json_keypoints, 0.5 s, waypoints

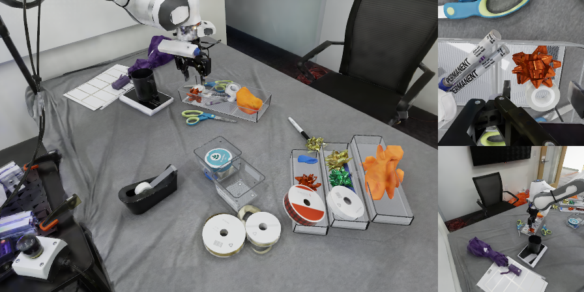R 725 127 82, 0 1 -100, -43 90 1, 67. Camera 269 -721 619, 40 62 -67, 81 -58 -6
{"arm": {"points": [725.0, 126.2, 202.2, 743.6, 87.5, 82.0, 706.5, 166.5, 82.5]}}

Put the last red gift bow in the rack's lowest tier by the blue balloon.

{"arm": {"points": [718.6, 123.9, 148.3, 736.8, 84.8, 28.2, 699.6, 163.6, 28.5]}}
